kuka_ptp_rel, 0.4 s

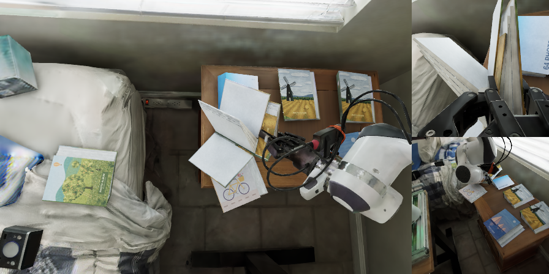R joints -20 29 16 -135 121 139 53, 549 81 123, 61 58 -55, 28 -80 -53, 28. Camera 427 323 876, 15 -9 -98, -5 -100 8

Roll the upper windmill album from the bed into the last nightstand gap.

PTP_REL {A1 -6.18, A2 -0.05, A3 0.31, A4 -6.42, A5 19.47, A6 0.05, A7 19.14}
GRIP(0.2)
